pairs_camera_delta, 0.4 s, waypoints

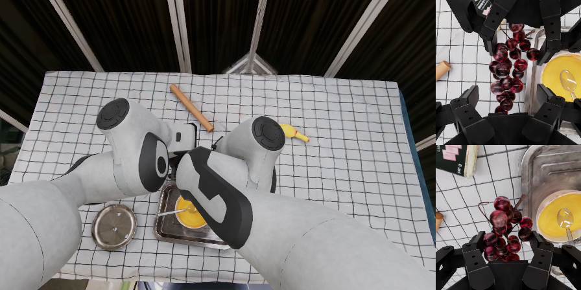R -24 64 756, -35 26 90, -23 91 -35, 60. L -82 47 752, 32 31 89, -1 94 -33, 78. Camera 858, 2 -36 -93

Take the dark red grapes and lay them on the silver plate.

R: rotation rx=-0.1 ry=+0.0 rz=+0.0 grip=-40 | L: position x=+6 y=+5 z=+17 rotation rx=+0.5 ry=+0.2 rz=-0.1
